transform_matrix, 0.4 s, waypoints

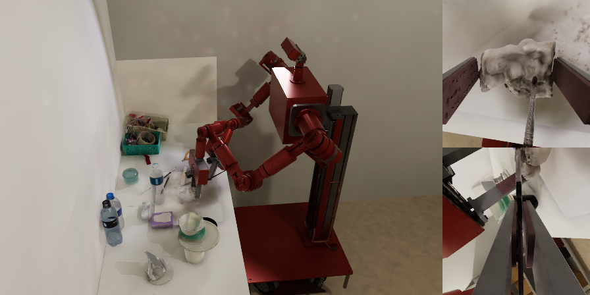R 401 144 130, 42 84 -35, -50 -11 -86, 4. L 468 174 82, 13 3 -99, 20 -98 0, 68. Camera 500 1558 1260, -9 -82 -56, -99 11 0
right matrix: 0.755 -0.501 0.423 0.401 -0.540 -0.108 0.835 0.144 -0.373 -0.859 -0.352 0.130; gripper: 0.004
left matrix: 0.970 0.205 0.130 0.468 0.203 -0.979 0.029 0.174 0.134 -0.002 -0.991 0.082; gripper: 0.068

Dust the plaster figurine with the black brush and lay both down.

right matrix: 0.749 -0.513 0.420 0.395 -0.544 -0.114 0.831 0.139 -0.379 -0.851 -0.364 0.133; gripper: 0.000
left matrix: 0.970 0.205 0.130 0.468 0.203 -0.979 0.030 0.174 0.133 -0.002 -0.991 0.082; gripper: 0.027
